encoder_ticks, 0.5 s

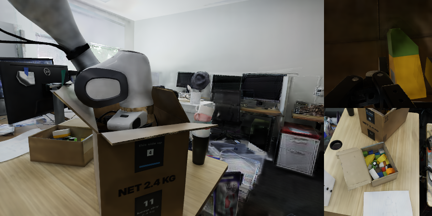R joints -25 17 -7 -131 6 154 86, 467 -302 84, 7 -6 -100, 85 -52 9, 43. Camera 136 -593 382, 80 57 -20, 59 -81 5
1758,2244,1972,553,2111,3806,3030,43

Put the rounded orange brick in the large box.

1776,2087,1966,548,2063,3591,2936,44
